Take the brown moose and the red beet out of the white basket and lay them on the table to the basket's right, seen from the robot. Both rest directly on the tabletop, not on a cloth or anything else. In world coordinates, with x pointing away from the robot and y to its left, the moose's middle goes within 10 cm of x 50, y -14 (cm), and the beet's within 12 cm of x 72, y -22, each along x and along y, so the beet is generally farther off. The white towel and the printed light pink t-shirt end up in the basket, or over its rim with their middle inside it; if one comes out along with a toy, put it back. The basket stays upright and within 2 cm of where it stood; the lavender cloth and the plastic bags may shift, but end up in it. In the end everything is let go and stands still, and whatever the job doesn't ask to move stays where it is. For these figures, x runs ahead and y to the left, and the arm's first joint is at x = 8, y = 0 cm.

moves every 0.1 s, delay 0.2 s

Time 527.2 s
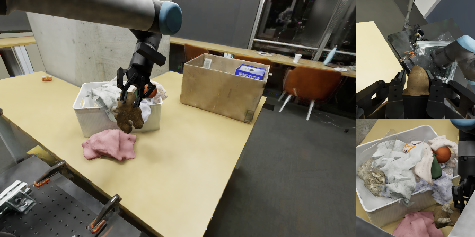C533 R471576370480567429420446472033

R544595444550515512490
R541588445550512506490
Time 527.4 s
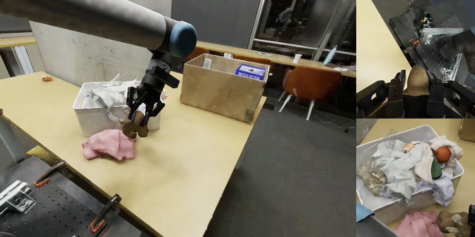C533 R477589364466575444424443470033

R538580446550510500490
R534571447548508494490
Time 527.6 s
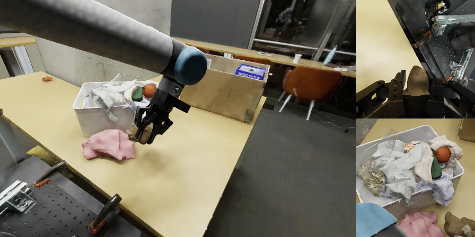C533 R484603355456583467425445462033

R530561450544506489490
R526551453540505485490
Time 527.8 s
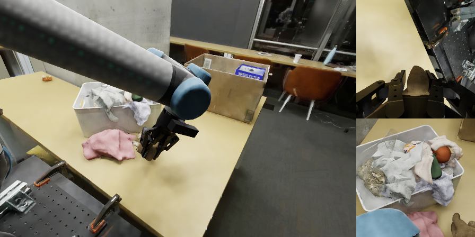C533 R488611351454587482424451457033

R522541457535504482490
R517532462529503481490
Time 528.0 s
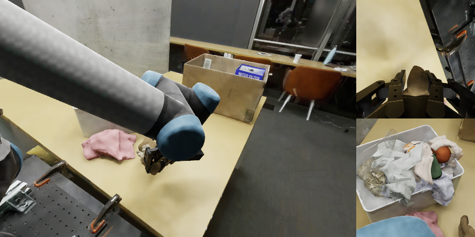C533 R492619344457590501421463451033

R513524468524502482490
R510517475518501484490
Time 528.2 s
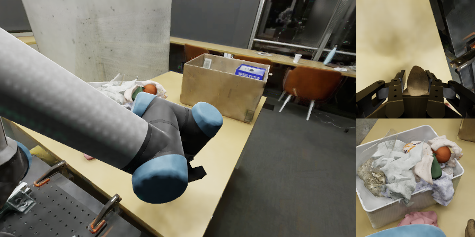C533 R495625339463592515418476448033

R507511482513501488490
R504506489508500492490
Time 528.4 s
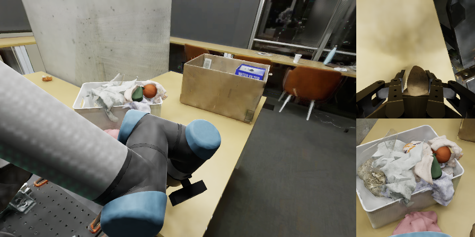C533 R497628335470592526416488447033

R502503494505500495490
R500501497503500497490
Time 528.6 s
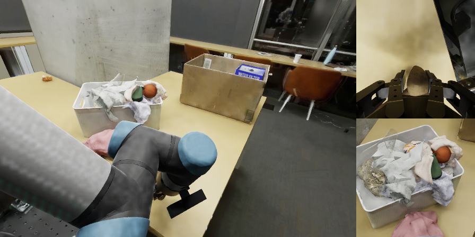C533 R498630332475592531416495447033

hold
hold
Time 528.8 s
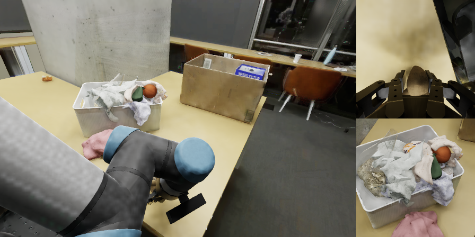C533 R498630331477591534415499447033

hold
hold
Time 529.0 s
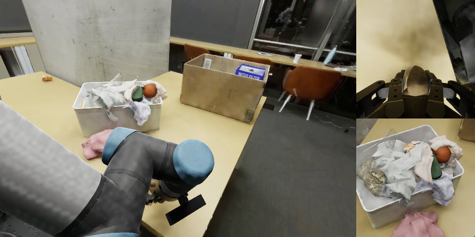C533 R498631331478591534415499447033

hold
R500505501
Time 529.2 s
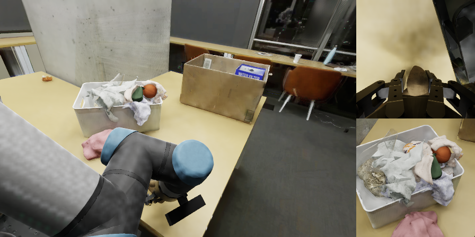C533 R498630331478591535415500447033

R500511501
R501517501
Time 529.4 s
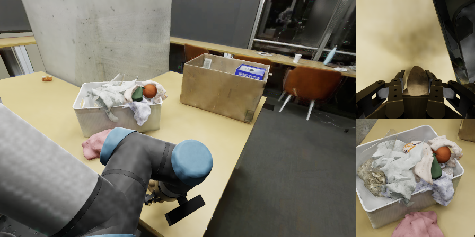C533 R498630331478591535415500447033

R500519501
R500519501
